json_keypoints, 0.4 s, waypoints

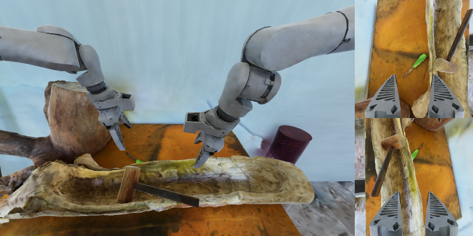R 257 -58 201, 33 20 -92, 94 -12 31, 94. L 348 250 212, 18 -13 -97, -98 -7 -17, 119. Base. Camera -116 24 581, 86 -1 -50, -1 -100 1
{"right": {"points": [218.0, -81.0, 312.1, 203.6, -50.9, 183.5, 311.2, -64.1, 219.0]}, "left": {"points": [326.0, 265.7, 329.3, 279.5, 244.8, 200.4, 416.1, 254.6, 224.5]}, "base": [0.0, 0.0, 0.000]}

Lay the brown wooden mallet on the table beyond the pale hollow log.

{"right": {"points": [158.7, -17.5, 301.0, 159.0, 17.4, 175.0, 254.3, 2.7, 214.1]}, "left": {"points": [326.2, 265.8, 329.2, 279.6, 244.7, 200.2, 416.2, 254.7, 224.3]}}
